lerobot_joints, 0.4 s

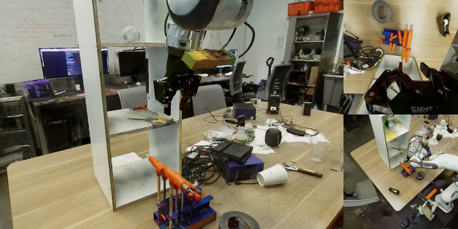R joints 0 -9 9 -128 0 132 6, 544 84 435, 21 -2 -98, -5 100 -3, 46. Camera 80 428 596, 78 -56 -29, -58 -81 -1
{"j1.pos": 0.4, "j2.pos": -9.2, "j3.pos": 9.0, "j4.pos": -128.3, "j5.pos": -0.5, "j6.pos": 131.8, "j7.pos": 5.8, "grip.pos": 59}

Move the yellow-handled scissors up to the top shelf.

{"j1.pos": -2.5, "j2.pos": 6.0, "j3.pos": 5.8, "j4.pos": -123.1, "j5.pos": 5.7, "j6.pos": 161.7, "j7.pos": -22.3, "grip.pos": 60}
